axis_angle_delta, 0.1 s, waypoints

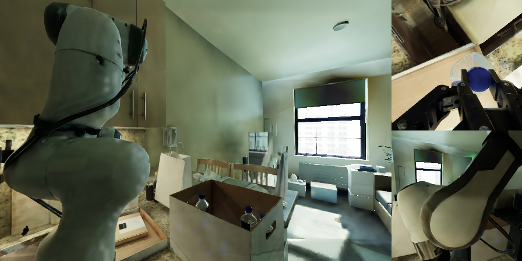R 183 351 233, -21 -27 -94, -79 61 0, 30. Camera -105 -336 541, 80 59 1, 59 -80 -1

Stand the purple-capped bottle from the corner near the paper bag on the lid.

position: 0.0 -0.2 -2.4; rotation: -0.44 -0.90 -0.06 0.1; gripper: 0.0
